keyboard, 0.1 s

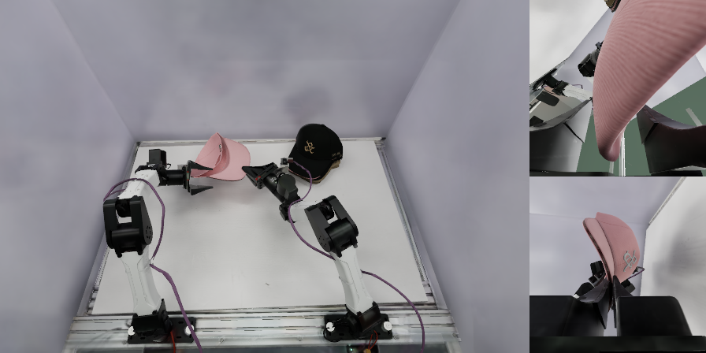R -75 839 609, -66 -10 75, -2 99 11, 5. L -206 824 555, 94 26 21, 2 -67 74, 59. Camera 985, 0 83 56, 100 1 0

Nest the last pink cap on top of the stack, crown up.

R> x5 L> a13 r5 s10
